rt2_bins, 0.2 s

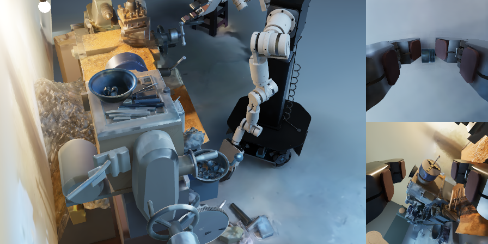R 534 177 1033, 29 95 8, 46 -6 -89, 101. L 186 435 19, 17 33 -93, 89 -46 0, 26. Base. Head 10 62. Camera -377 2267 2258, 31 -67 -67, -91 -41 0

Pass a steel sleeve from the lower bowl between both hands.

0 128 128 128 128 128 128 0 128 128 128 128 128 128 150 128 128 128 128 128
